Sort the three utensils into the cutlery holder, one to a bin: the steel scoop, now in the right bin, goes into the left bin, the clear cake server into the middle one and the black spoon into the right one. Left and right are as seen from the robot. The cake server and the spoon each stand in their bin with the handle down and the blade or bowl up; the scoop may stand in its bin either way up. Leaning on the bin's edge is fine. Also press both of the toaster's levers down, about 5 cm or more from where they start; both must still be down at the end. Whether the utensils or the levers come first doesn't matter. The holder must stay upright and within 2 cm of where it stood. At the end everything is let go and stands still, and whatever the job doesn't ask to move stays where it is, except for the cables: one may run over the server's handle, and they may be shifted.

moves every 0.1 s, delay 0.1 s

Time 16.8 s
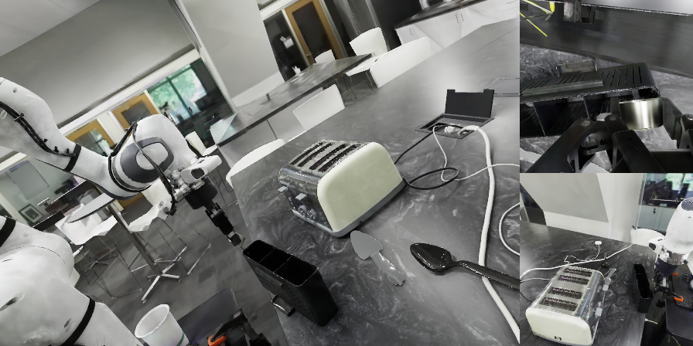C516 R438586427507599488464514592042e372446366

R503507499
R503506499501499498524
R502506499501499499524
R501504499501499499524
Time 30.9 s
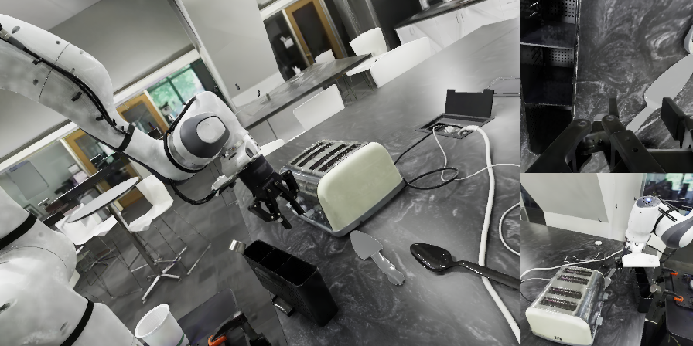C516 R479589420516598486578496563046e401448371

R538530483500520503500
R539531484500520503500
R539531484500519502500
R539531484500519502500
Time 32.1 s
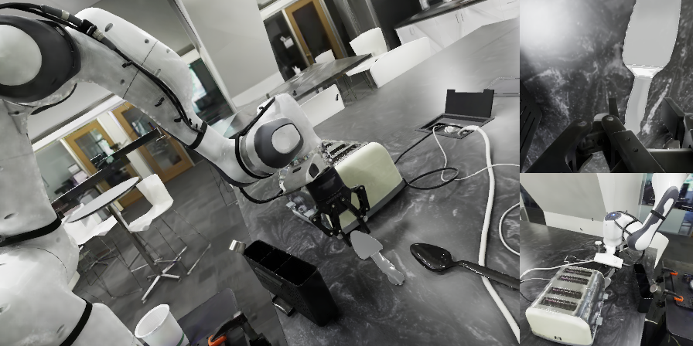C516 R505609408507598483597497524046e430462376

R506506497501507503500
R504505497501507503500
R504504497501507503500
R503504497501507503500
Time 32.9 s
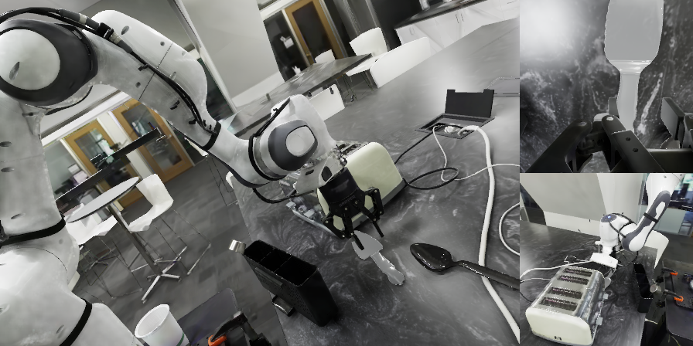C516 R510612406506598482599497517046e434465376

R495498500501503503500
R495498500501503503500
R496498500500502503500
R497498501
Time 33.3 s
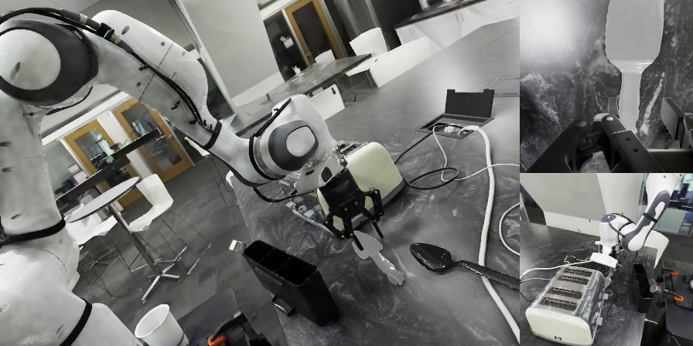C516 R509612406504598483599498514046e434465376

R498498501
R499498501
R499499500
hold
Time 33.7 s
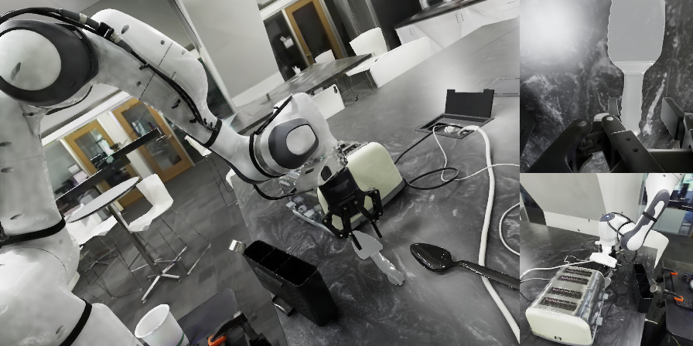C516 R509612406502598482599500513046e434465376

hold
hold
hold
hold
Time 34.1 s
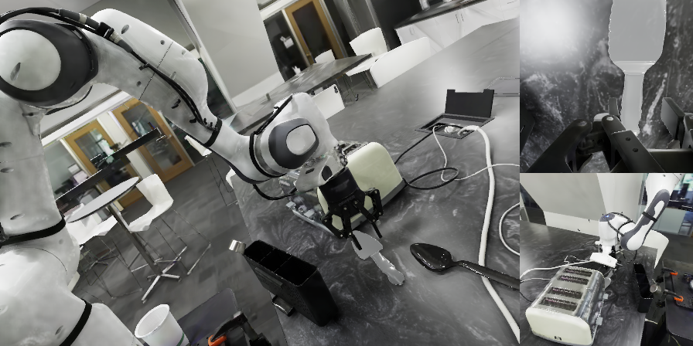C516 R509612406502598483599500514046e434465376

R500505500
R500511500501500500500
R501521500
R502530500502499500500
R504532501
R507532502502499498500
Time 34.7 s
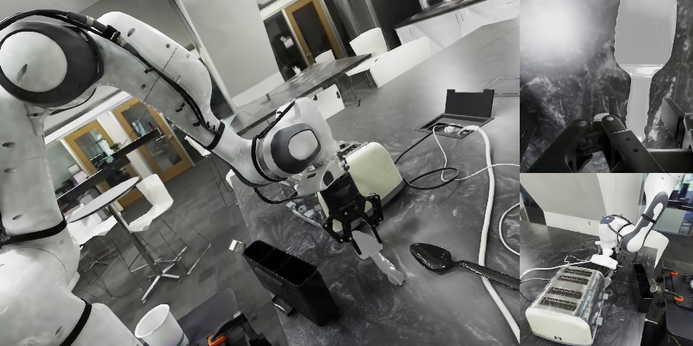C516 R507616406501598483599502514046e436467376

R509526501502499498500
R509520501501498497500
R509513501501498497500
R509509501501498497500
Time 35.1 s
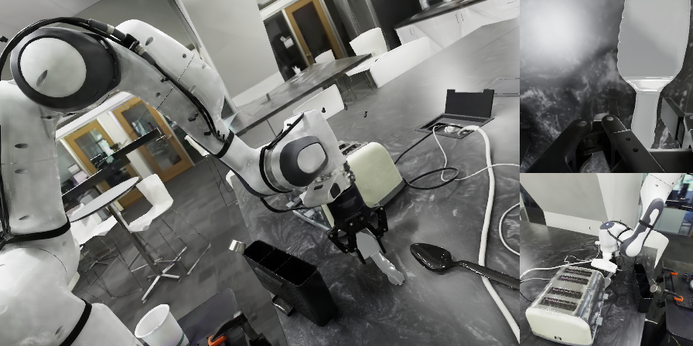C516 R507622406499599484599503514046e439470377

R509506501501498497500
R508505501501499497500
R507505500500499497460
R507505500500499497460
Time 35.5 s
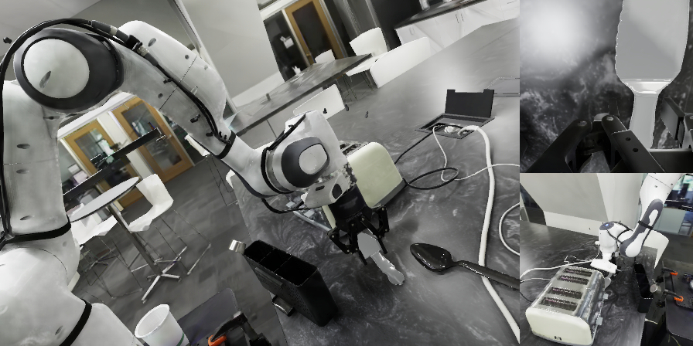C516 R508622406500599484599503515044e440471377

R506505500500499497460
R504504500500499498468
R502502501499499498477
R500502501499500499478
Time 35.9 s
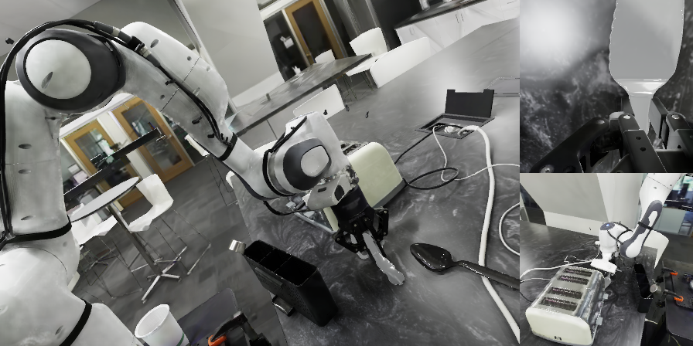C516 R509623406502599485599501516022e440471377

R499502500499500499478
R499502500500501500478
R499502500
R498502500
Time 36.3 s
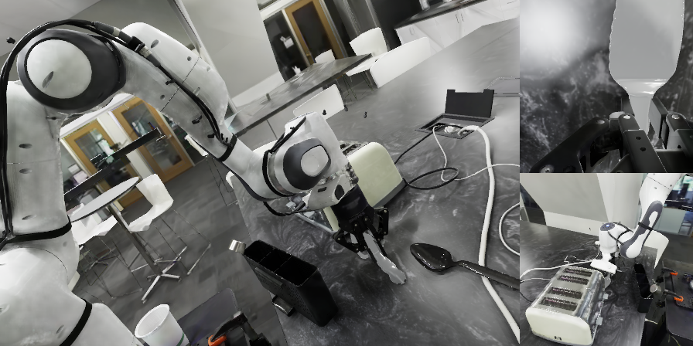C516 R510623406503599485599500517022e440472378

R498502500
R498502500
R500495491
R502488481
R502476475503495505490
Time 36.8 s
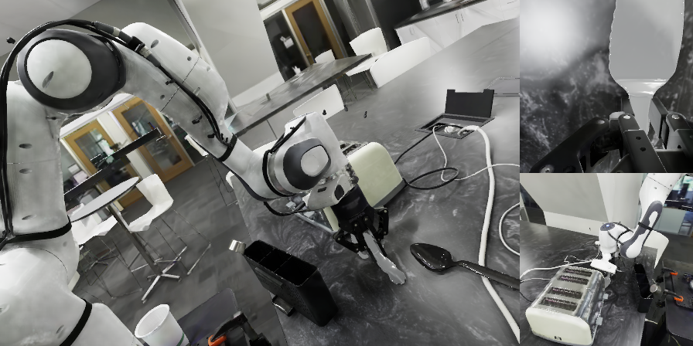C516 R510623406503599485599500516022e440471377

R502465471505489510490
R499456476508483515490
R496451484509481518490
R492451493511479519490
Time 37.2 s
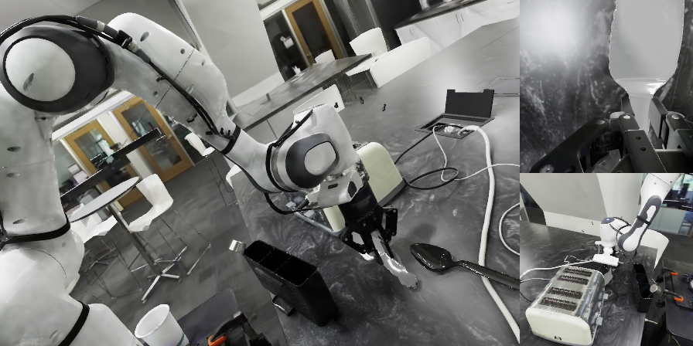C516 R512619398496599488597506525022e440470371

R489453499511478519490
R484456504512477520490
R480456506512477520490
R475456509513478520490
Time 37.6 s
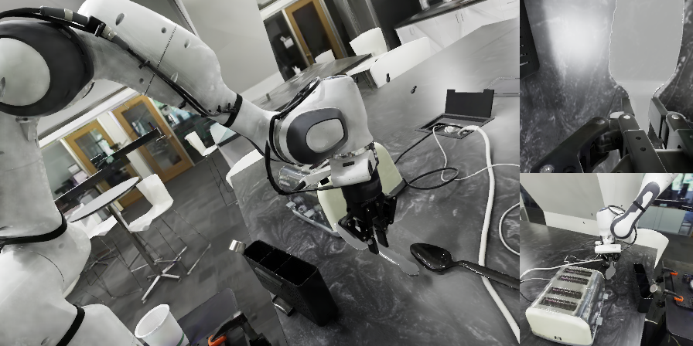C516 R511609396481598494588519544022e439467364

R471455510513478520490
R465453513514478520490
R460452515514478520490
R457451517514478520490
